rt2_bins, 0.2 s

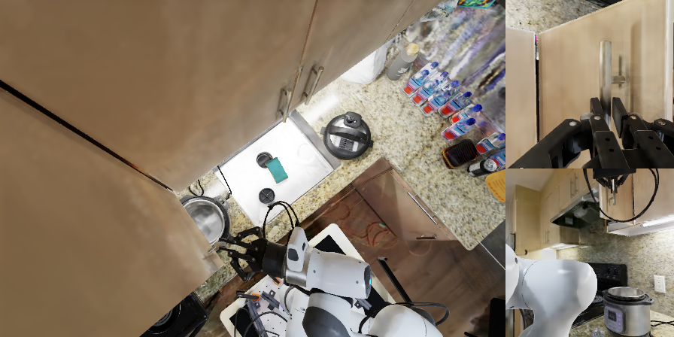R 339 51 854, 78 55 -30, -58 81 -1, 13. Camera 300 -9 1690, 17 -14 -98, -64 -77 0

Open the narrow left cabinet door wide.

0 128 128 128 128 128 127 253
